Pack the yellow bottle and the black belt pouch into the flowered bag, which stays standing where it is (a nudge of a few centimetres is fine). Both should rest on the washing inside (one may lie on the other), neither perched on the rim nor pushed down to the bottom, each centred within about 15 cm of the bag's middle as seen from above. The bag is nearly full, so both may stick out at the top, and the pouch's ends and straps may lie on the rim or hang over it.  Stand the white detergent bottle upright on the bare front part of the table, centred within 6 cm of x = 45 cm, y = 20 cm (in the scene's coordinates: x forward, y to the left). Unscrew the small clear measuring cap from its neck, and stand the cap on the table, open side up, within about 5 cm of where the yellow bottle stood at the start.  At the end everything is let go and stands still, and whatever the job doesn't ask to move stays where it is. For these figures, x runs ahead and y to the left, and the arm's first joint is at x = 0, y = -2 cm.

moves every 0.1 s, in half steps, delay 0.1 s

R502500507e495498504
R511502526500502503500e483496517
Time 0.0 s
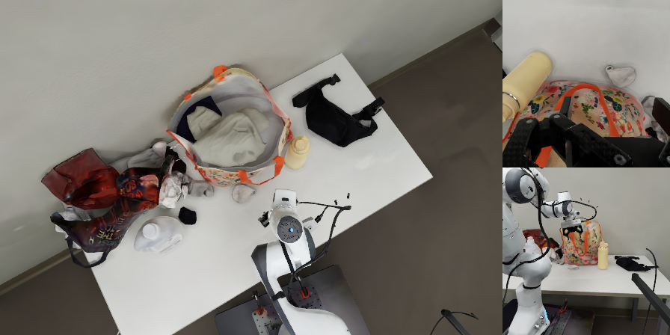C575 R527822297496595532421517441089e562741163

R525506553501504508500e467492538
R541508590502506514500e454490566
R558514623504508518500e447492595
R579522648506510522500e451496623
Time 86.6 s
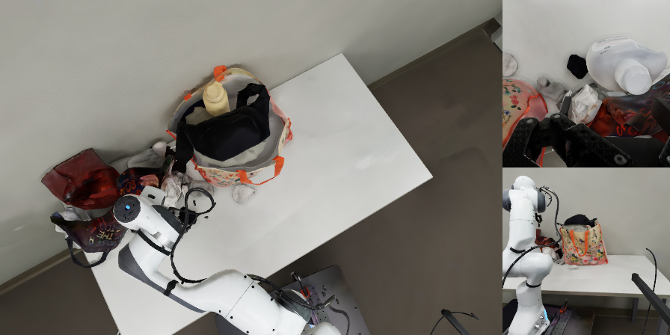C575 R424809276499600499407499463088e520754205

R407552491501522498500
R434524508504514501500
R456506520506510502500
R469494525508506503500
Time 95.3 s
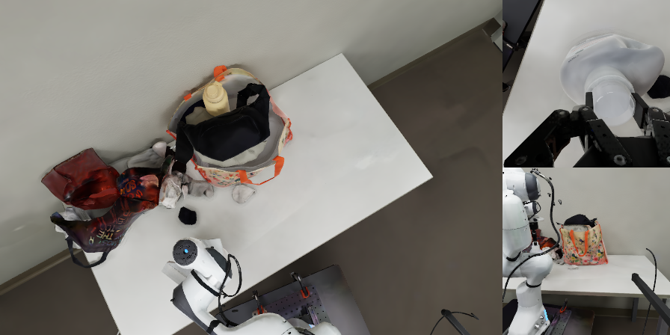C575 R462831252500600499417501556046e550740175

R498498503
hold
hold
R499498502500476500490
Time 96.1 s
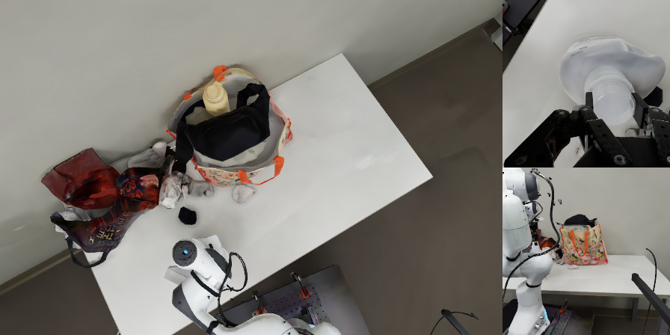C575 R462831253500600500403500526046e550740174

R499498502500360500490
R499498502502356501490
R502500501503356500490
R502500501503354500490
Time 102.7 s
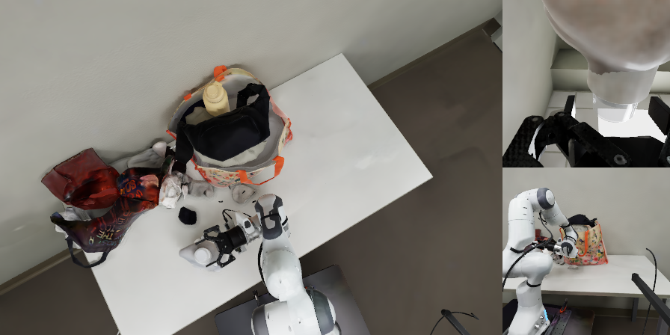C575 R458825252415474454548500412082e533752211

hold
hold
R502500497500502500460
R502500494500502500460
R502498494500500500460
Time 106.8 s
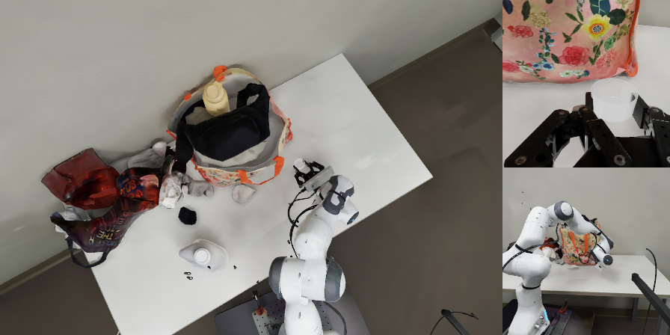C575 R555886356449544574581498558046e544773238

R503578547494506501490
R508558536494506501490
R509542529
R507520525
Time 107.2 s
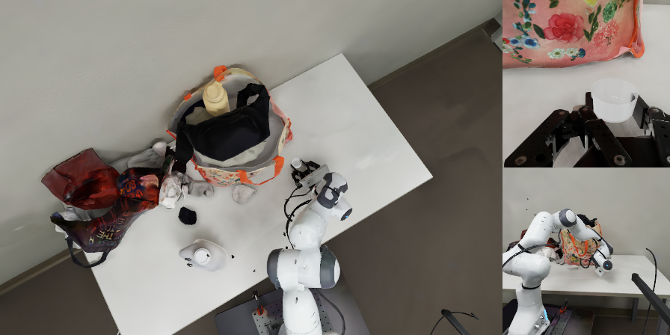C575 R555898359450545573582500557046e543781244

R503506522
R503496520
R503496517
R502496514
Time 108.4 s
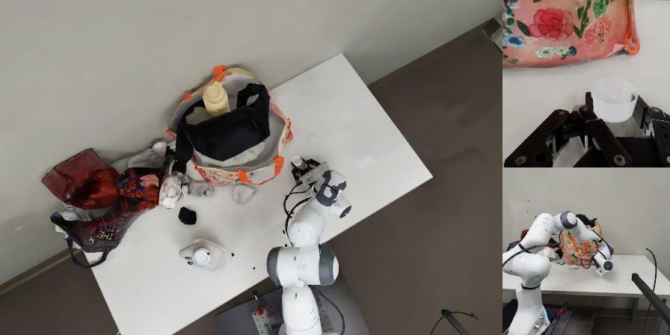C575 R556899362451546574583501555046e543784245

R498500499500498500520
R498500499500498500513
hold
hold
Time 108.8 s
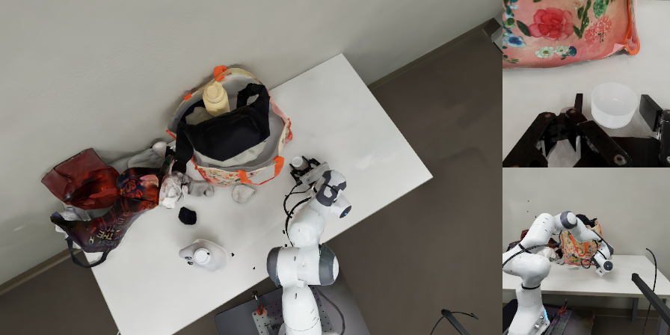C575 R556899362451546574583501555066e543784245

hold
hold
hold
hold
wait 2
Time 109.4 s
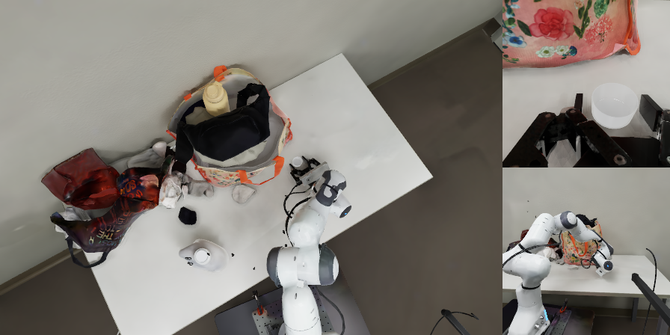C575 R556899362450546574583501555066e544783245

R510476487
R519450474
R534414453
R543380432
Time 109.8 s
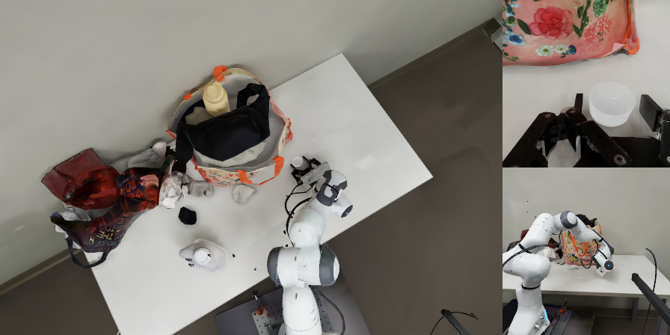C575 R558896361450547573583500556066e545780243

R547360410
R544354396
R529376400501502506500
R514400411501502506500e530402405
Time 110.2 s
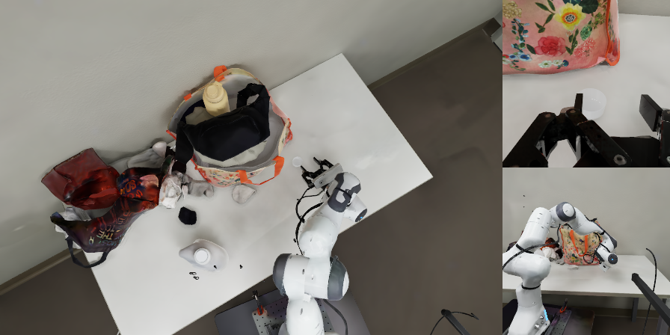C575 R569878353451547573583498556066e548769236

R496438432501502506500e521432431
R487468450
R486488465
R487496473
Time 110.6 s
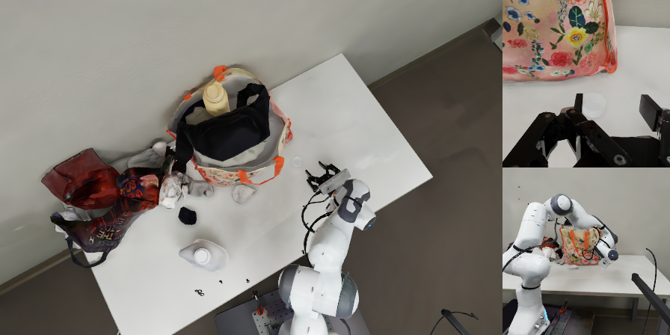C575 R569871347450545574583500556066e551761228

R490498480
R493494482
R496492485
R497490488
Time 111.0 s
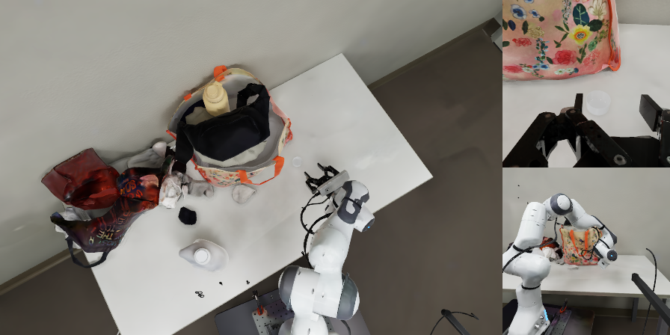C575 R568872345450546574583501556066e551760227

R499492492
R498496496
hold
R499504502
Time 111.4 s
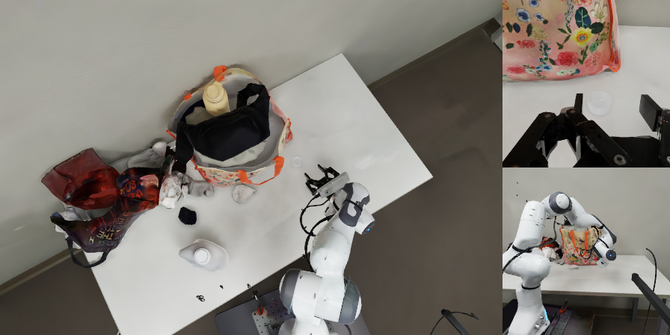C575 R568870344451545574583500555066e551759226

R499506504
R502504504
R502504504
R502504504
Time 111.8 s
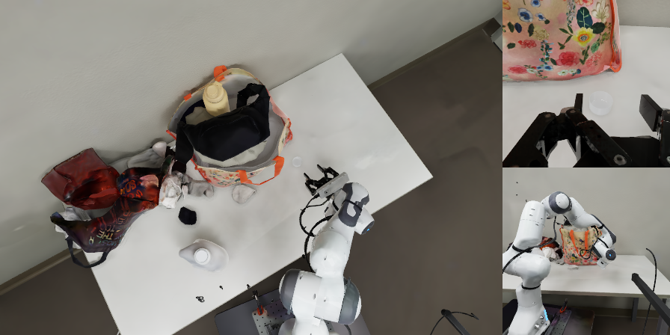C575 R568870344450545574583500556066e551759225

R502504504
R502504504
R502504504
R502504504
R502504504
R504504505
R504502505
R504500505
R501498506
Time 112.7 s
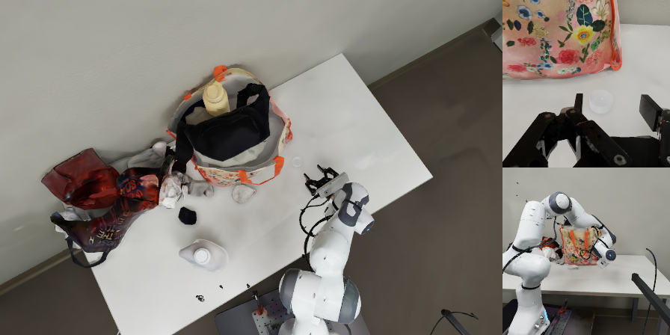C575 R568871344451546574583500556066e551759226

R501498506
hold
hold
hold
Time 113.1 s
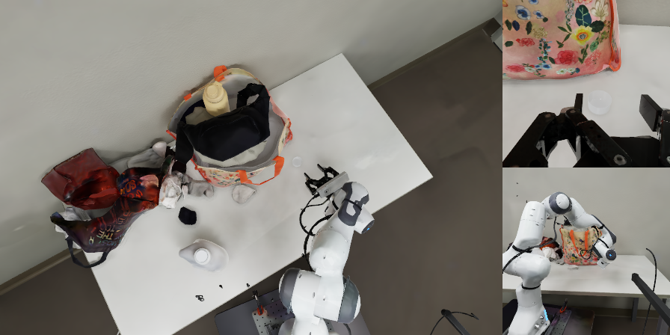C575 R568871345451546574583500556066e551759226

hold
hold
hold
hold
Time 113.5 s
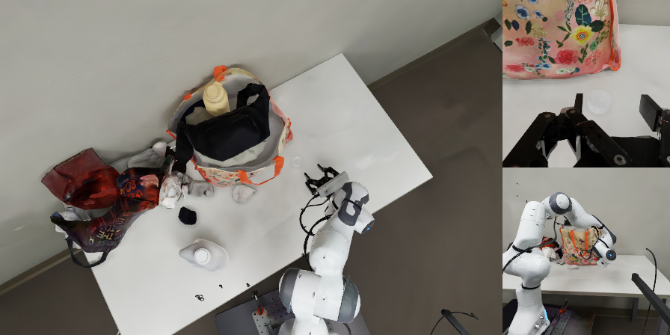C575 R568871345451546574583500556066e551759226

hold
hold
hold
hold
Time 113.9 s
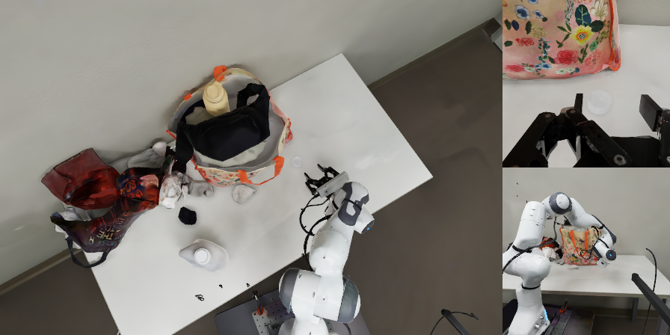C575 R568871345451546574583500556066e551759226

hold
hold
hold
hold
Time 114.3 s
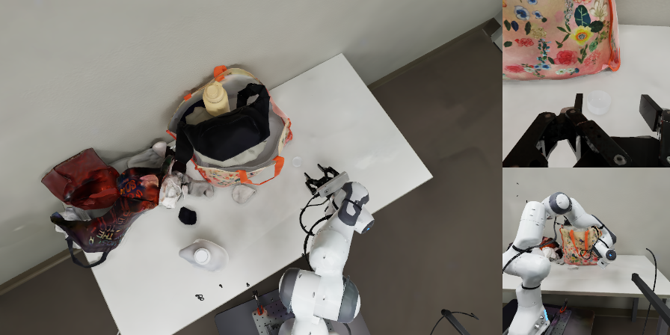C575 R568871345451546574583500555066e551759226

done
